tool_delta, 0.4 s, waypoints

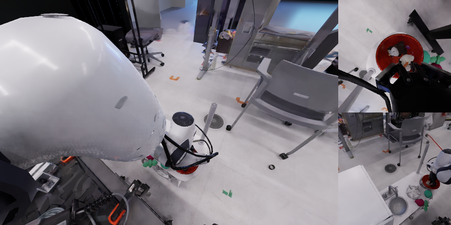R 30 640 213, 1 100 -2, -98 0 -20, 29. Camera 719, -4 77 63, 100 5 0

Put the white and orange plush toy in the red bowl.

R497481508505500498471
